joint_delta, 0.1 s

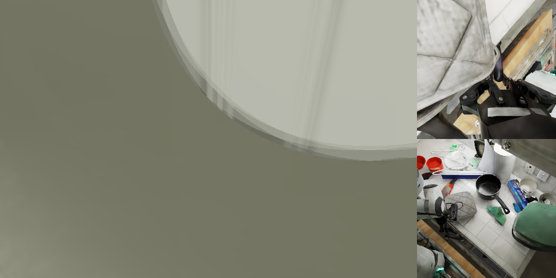R joints 12 5 16 -170 -19 148 -87, 167 74 2, -32 -32 -89, -61 -65 45, 27. Camera -1058 1280 964, 31 -78 -54, -93 -37 0

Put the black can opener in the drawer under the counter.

R502513491494468530532514
